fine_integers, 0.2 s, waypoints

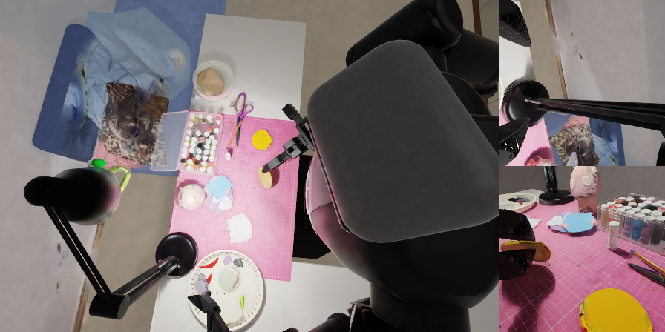R 179 -86 64, 65 50 -57, -45 -36 -82, 9. L 380 331 238, 78 -23 -58, -28 -96 0, 92. Camera 225 61 882, 2 -19 -98, -100 -8 0
17880,-8633,6371,-20051,9694,-5143,933,38013,33072,23772,26513,-3808,13730,9240

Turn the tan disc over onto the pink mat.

17242,-9452,5726,-20059,9735,-5067,0,38013,33072,23772,26513,-3808,13730,9240
